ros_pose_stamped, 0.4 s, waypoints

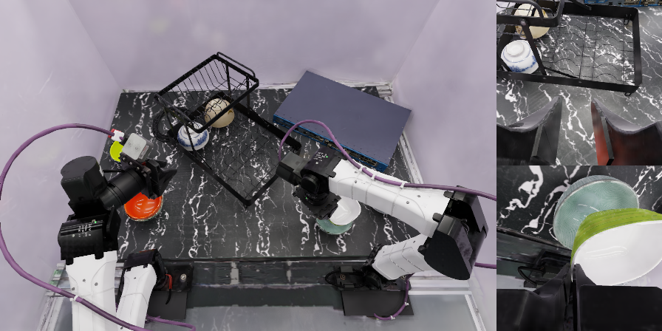R 146 -170 128, 14 -20 -97, 56 -79 24, 3. L 209 232 285, 79 -55 -27, -57 -82 0, 31. Camera -126 25 850, 51 2 -86, 0 -100 -2
right_pose: {position: {x: 0.1459, y: -0.1702, z: 0.1284}, orientation: {x: 0.946, y: 0.299, z: 0.037, w: 0.116}}
right_gripper: {position: 0.0030}
left_pose: {position: {x: 0.2090, y: 0.2315, z: 0.2846}, orientation: {x: 0.762, y: -0.237, z: 0.576, w: 0.179}}
left_gripper: {position: 0.0306}

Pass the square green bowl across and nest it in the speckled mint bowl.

right_pose: {position: {x: 0.1440, y: -0.1724, z: 0.1263}, orientation: {x: 0.946, y: 0.300, z: 0.030, w: 0.121}}
right_gripper: {position: 0.0000}
left_pose: {position: {x: 0.2090, y: 0.2315, z: 0.2848}, orientation: {x: 0.762, y: -0.237, z: 0.576, w: 0.179}}
left_gripper: {position: 0.0304}
